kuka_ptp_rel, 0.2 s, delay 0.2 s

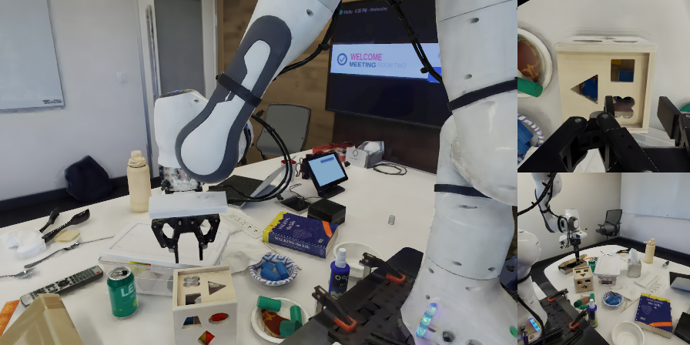R joints 32 17 1 -135 -4 151 65, 427 272 240, -2 -2 -100, 50 87 -2, 46. Camera -98 571 648, 68 -65 -34, -68 -73 3

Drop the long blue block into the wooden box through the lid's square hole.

GRIP(45.4)
